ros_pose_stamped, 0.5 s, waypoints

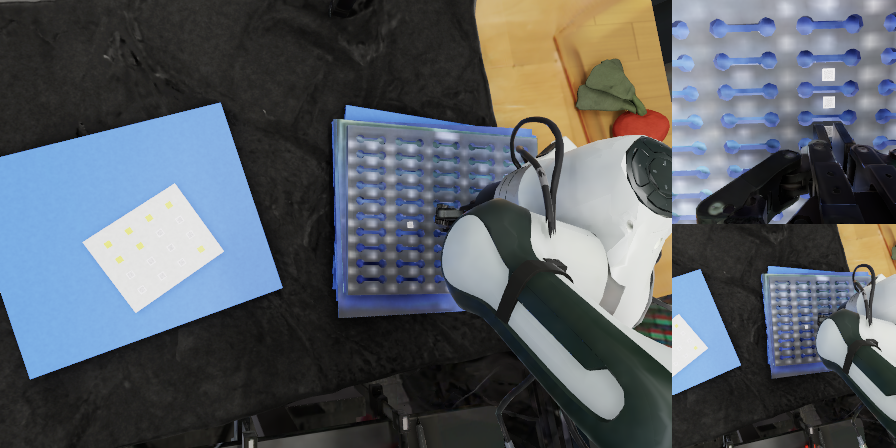R 527 -111 61, 0 0 -100, -5 100 0, 6. Camera 448 238 720, 10 -25 -96, 5 -96 26
pose: {position: {x: 0.5273, y: -0.1112, z: 0.0614}, orientation: {x: 0.024, y: -1.000, z: 0.001, w: 0.002}}
gripper: {position: 0.0058}

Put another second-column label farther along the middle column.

pose: {position: {x: 0.5275, y: -0.1088, z: 0.0614}, orientation: {x: 0.025, y: -1.000, z: 0.000, w: 0.003}}
gripper: {position: 0.0020}
